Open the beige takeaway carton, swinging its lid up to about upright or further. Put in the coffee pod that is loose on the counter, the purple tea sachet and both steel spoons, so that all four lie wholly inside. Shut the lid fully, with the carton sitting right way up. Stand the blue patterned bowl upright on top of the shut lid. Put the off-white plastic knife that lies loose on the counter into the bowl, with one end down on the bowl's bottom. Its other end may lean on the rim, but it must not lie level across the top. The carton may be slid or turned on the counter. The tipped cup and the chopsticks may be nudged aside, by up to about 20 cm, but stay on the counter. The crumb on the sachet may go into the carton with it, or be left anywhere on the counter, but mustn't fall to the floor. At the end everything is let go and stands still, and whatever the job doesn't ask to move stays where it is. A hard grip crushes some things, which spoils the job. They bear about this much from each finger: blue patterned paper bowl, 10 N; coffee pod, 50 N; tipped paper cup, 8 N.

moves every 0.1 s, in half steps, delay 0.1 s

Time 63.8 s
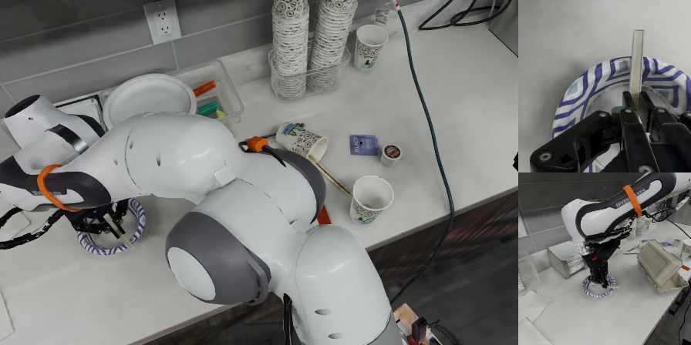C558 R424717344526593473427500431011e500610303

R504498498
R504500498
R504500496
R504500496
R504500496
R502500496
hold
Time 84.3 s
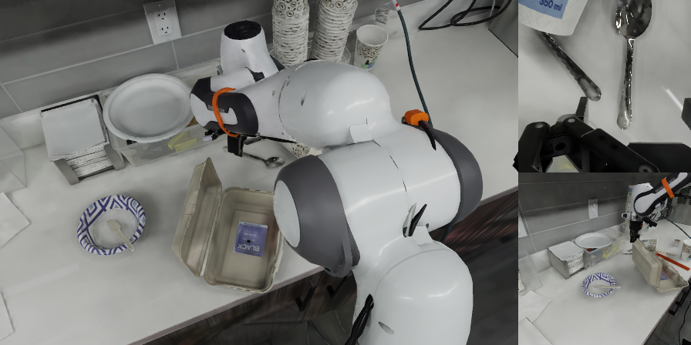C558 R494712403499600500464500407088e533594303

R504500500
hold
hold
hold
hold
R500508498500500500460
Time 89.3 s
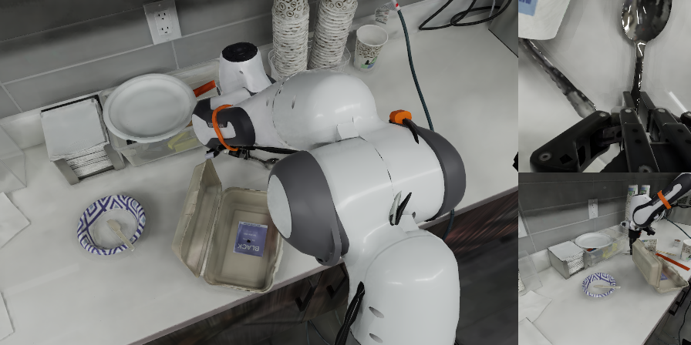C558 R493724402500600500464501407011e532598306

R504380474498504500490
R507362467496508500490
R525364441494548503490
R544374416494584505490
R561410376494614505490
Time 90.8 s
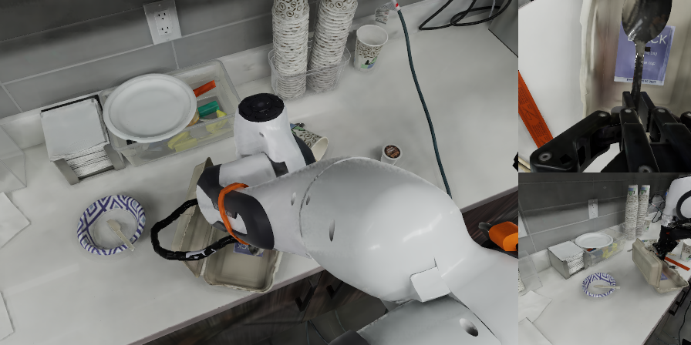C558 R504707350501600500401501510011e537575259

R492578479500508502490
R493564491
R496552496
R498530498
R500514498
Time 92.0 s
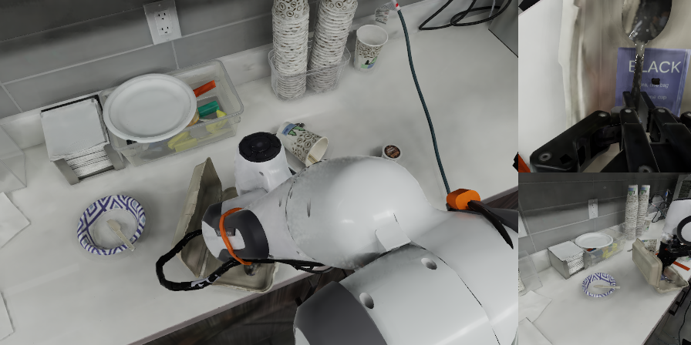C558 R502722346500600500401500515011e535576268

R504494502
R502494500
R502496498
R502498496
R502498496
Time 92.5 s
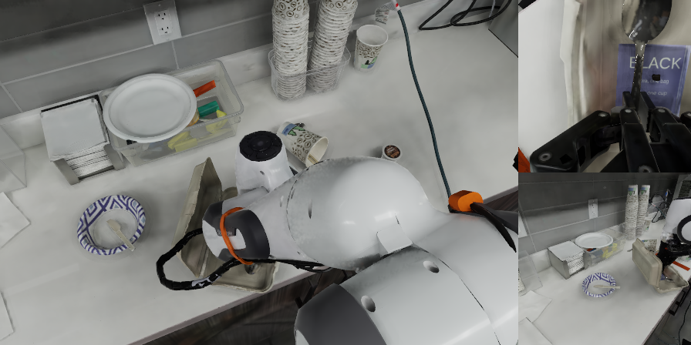C558 R503721347500600501401500516011e535576267

R501500494
R502500496
hold
hold
hold
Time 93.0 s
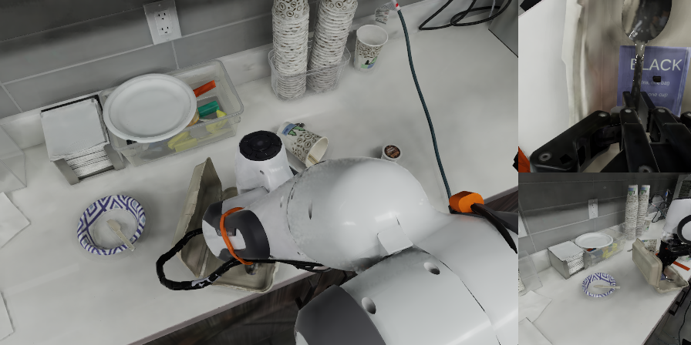C558 R503721346500600500401500515011e536576267

hold
hold
R500498500500500500521
R500498500500500500521
R500496500500500500521
R500496500500500500512
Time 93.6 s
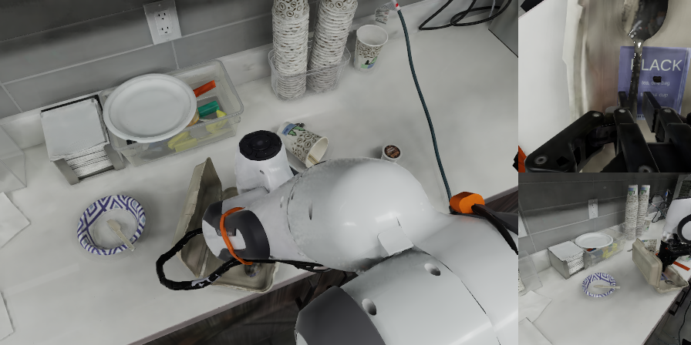C558 R503721346500600500401500515020e536576267

R504472500
R508448499
R513414505500502502500
R517388508500504504500
R514390547499518506500
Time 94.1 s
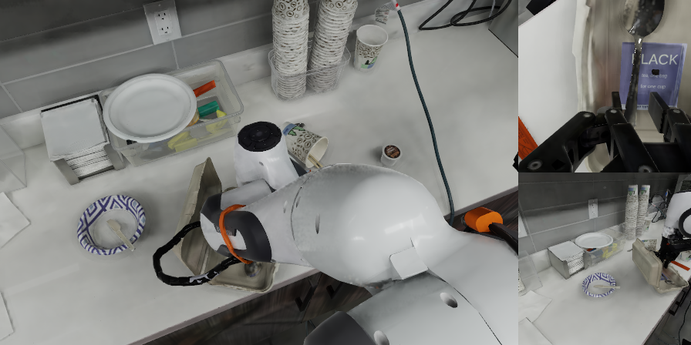C558 R504714347502600500401502516032e537575262

R508402582497532506500
R497436623493548509500
R488470652491560509500
R482498672487568509500
R477518685485570509500
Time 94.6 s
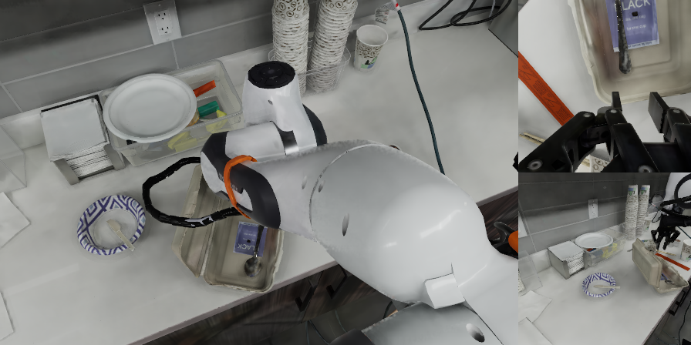C558 R507695360501600501407500536032e538575258

R480530693485576509500
R484536696485580511500
R488542696487586511500
R490546694487590513500
R488568672489582513500
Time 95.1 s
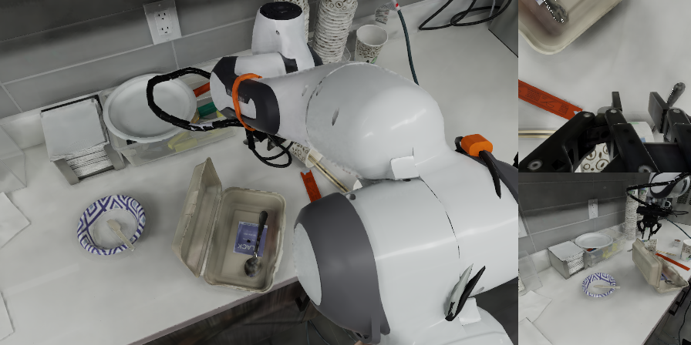C558 R507695394494600497439499579032e537584287

R486588652489572513500
R484606604491548511500
R480612566493528509500
R479586536497514506500
R478554526501508506500
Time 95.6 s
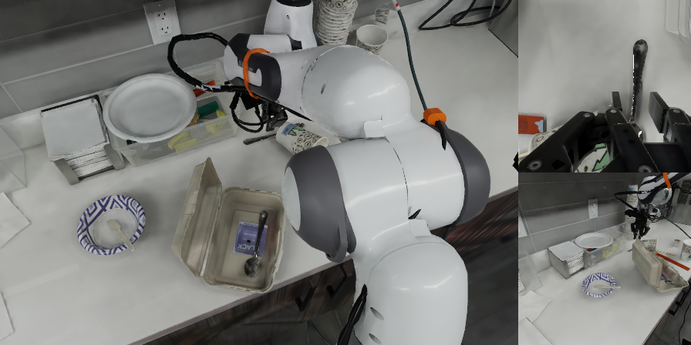C558 R508707414489599495469502595032e536597307

R480528522502506504500
R482516520502504504500
R481516516502504504500
R483522512
R487522509
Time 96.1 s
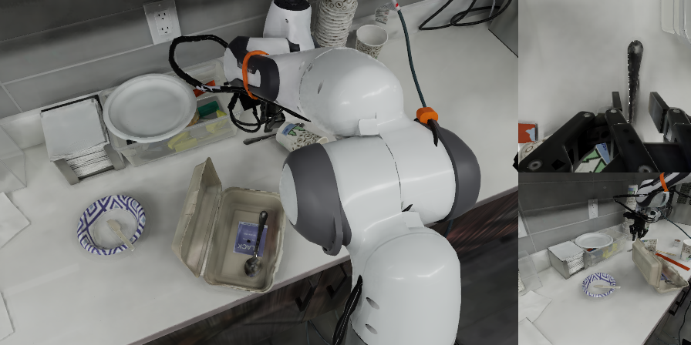C558 R507710416488599494471502596032e536600309

R491520511
R497512508
R501504506
hold
R502494500
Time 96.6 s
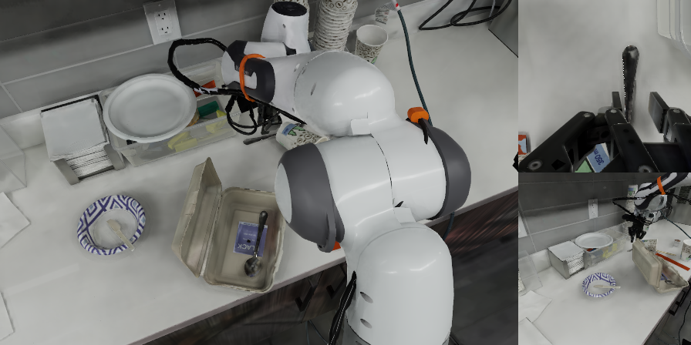C558 R505713417487599495472501596032e534602311

R500496498
R500496496
R500498496
R500498496
R500498496
R500498496
R500498496
R500498496
R500498496
R500498496
R500498496
R502498496
R502498496
R502498496
R501500494
R501500494
R502500496
R500500496
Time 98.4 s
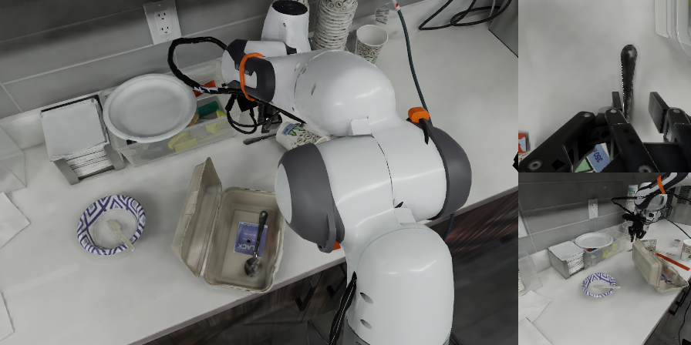C558 R505712417487599495473501596032e534602311

hold
hold
hold
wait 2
R496518500500500500494
R492536501500500500494
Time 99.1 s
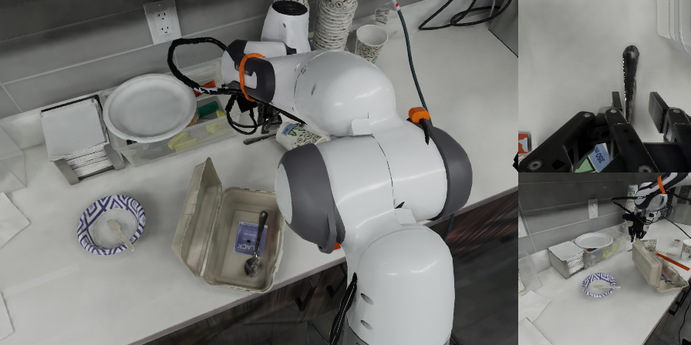C558 R505713416487599495472501596031e534601310

R486554501502500500495
R483566508
R485560511
R487548513
R491534515
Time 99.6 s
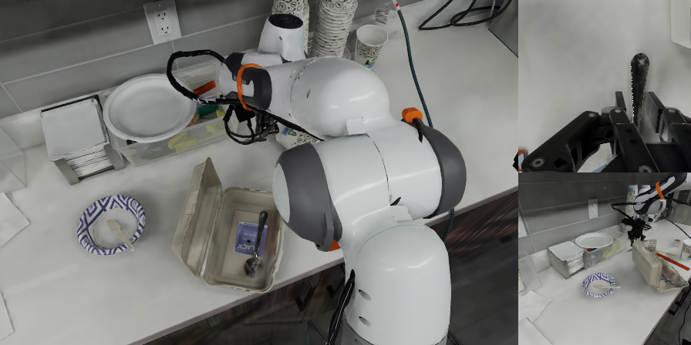C558 R504720414487599494472502596026e534603312

R494526517
R494522517
R493522515
R493524515
R493526515
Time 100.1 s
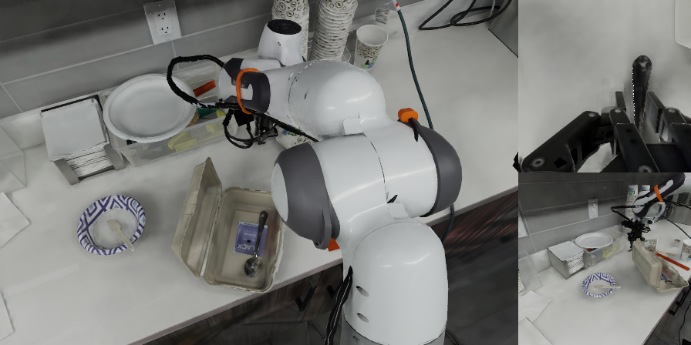C558 R503722415487599494472502596026e533604313

R493524515
R495520514
R495516514
R495514514
R495512514
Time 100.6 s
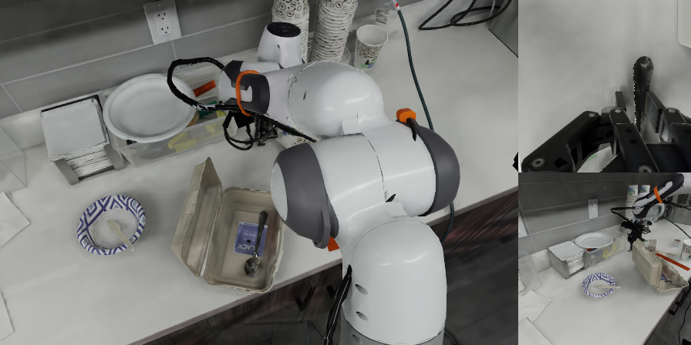C558 R503724414487599494472502596026e533605313

R495514514
R495512513
R497510510
R500500500
hold
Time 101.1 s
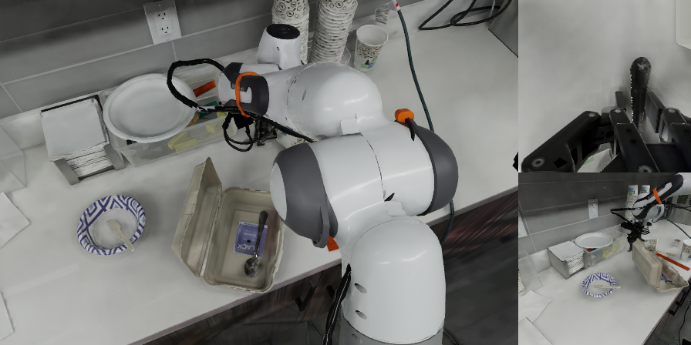C558 R503725415487599495472501596026e533605314

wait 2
R500504498500500500474
R500508498500502500474
R500510498500502500477
R502512496498502500486
R502512496498502500486
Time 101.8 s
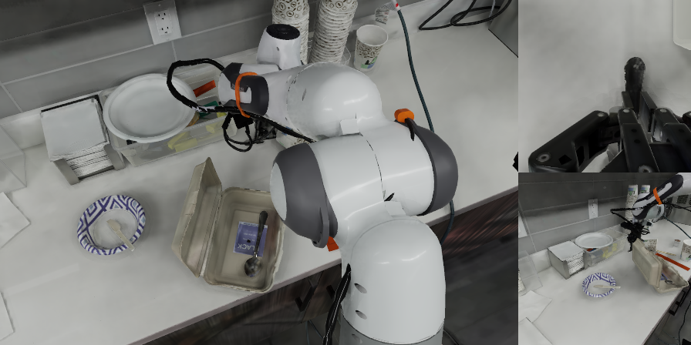C558 R503725416487599496472500596014e533605314

R502512496498502500486
R502512496
R502512496
R502512496
R502512496
R502512496
R502512496
R505508506498484498490
R505504516498468498490
R508500525498454498490
R509496535498446498490
R511484535498454498490
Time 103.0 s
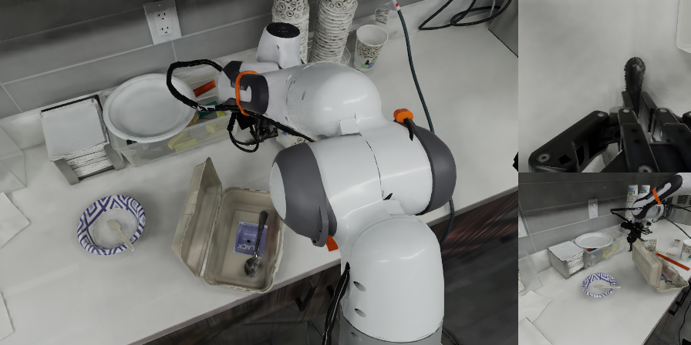C558 R502725417487599495461499592014e533606314

R513472531498464498490
R514446523496476498490
R513422515496484498490
R513394509498490496490
R514376503498492496490
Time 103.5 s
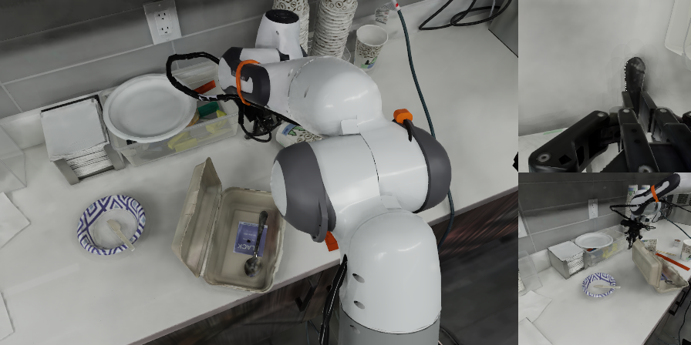C558 R502720421487599493447499585014e534608316

R514362481498488496490
R514358460498484496490
R512386411498472496490
R512420364495462494490
R514454324495454494490
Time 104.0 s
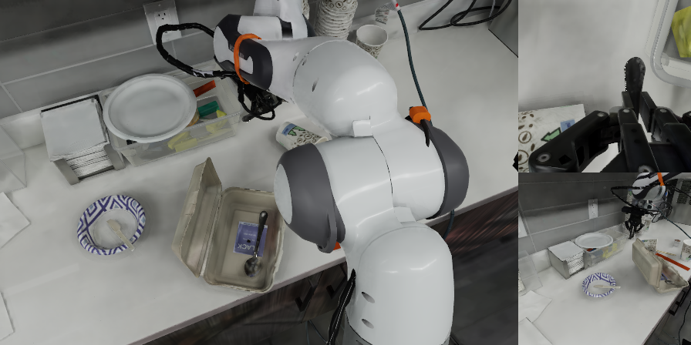C558 R501700418486599493441497581014e534600309

R516472302497450494490
R517480296499450494490
R517482298504450496490
R518486300506450495490
R516488304506450497490
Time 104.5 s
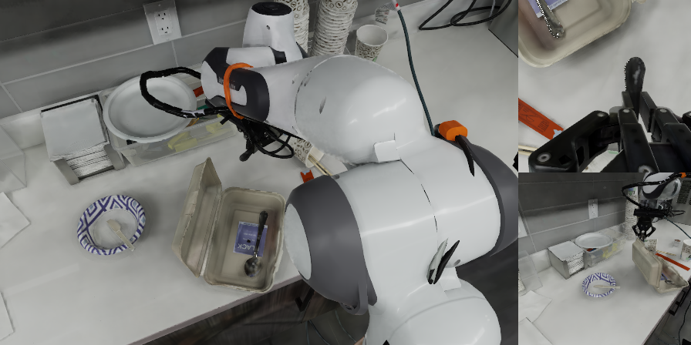C558 R499699387490599486421501561013e535585290

R514490308506450499490
R513492312506452499490
R509494316506452499490
R507496321508452499490
R503514339508456501490
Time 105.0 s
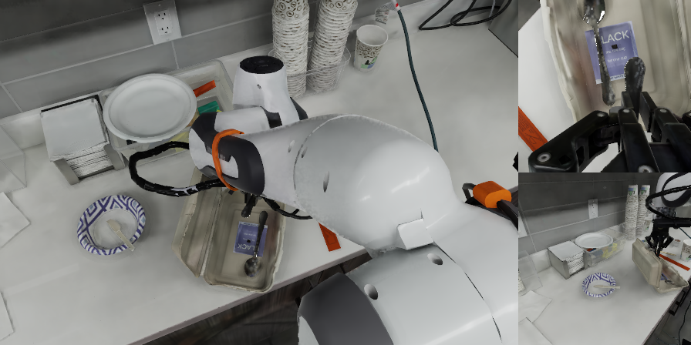C558 R498701353495598483407502536013e536576267

R503530355508460501490
R501554403508470501490
R501574444506480501490
R498574478506488501490
R496570496504492502490
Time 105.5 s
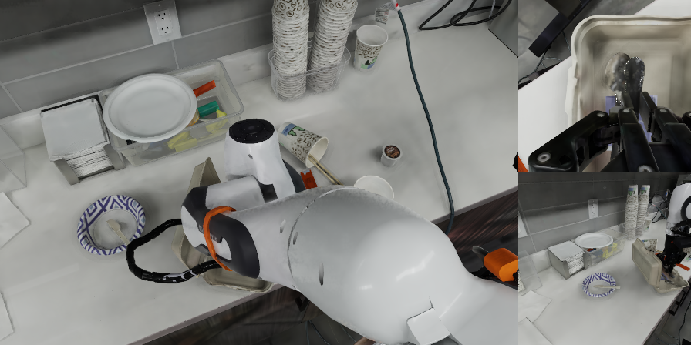C558 R498709332498599485402501519013e537574253

R493556507502494502490
R491544509500494500490
R491526511500494500490
R493510511502492500490
R495502511502492500490
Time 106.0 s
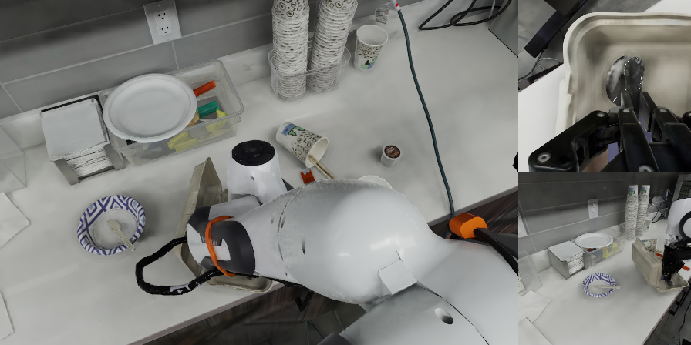C558 R498720330498599485402500519014e535575261

R497502508500492500490
R497502506500494500490
R497502506500494500490
R497502506500494500490
R497502506
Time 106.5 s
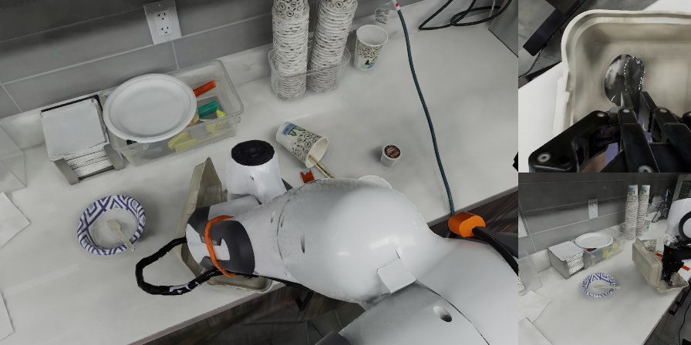C558 R497721330497599486402500517013e535575261

R499500506
R500500504
R502500504
R504500502
R504500502
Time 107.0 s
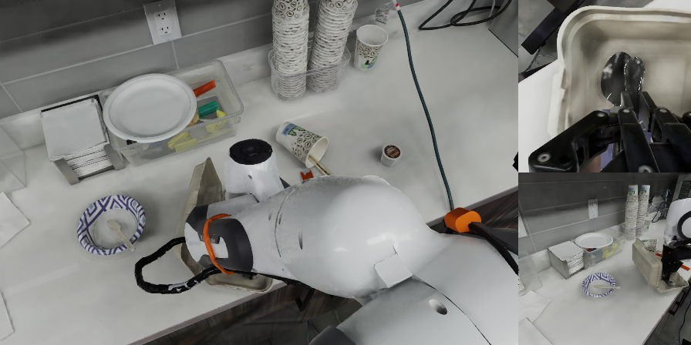C558 R496721331497599486401500516013e535575262

R504500502
R504498502
R504498500500500498532
R504496500500500498532
R502496498500502500532
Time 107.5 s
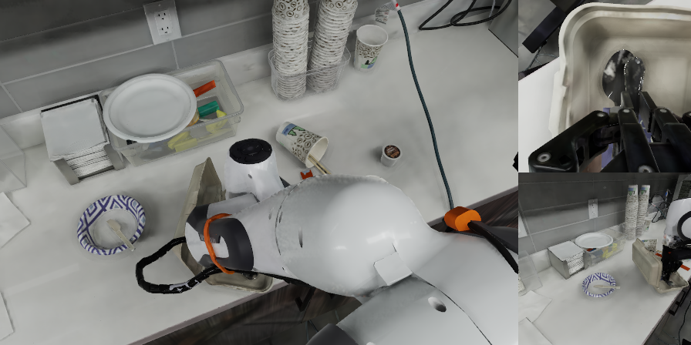C558 R497721331498599486401500515018e535575262

R500492498500502500523
R502464502500502500514
R507434505500502500505
R524398516502498500500
R541366526502492500500
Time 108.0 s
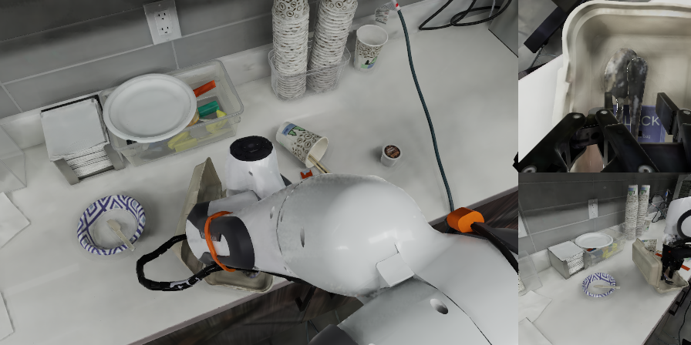C558 R497720332498599485401500515046e535575262

R579372555504478502500
R610390576506466501500
R635422596506454501500
R644446605504448502500
R645460611502444502500
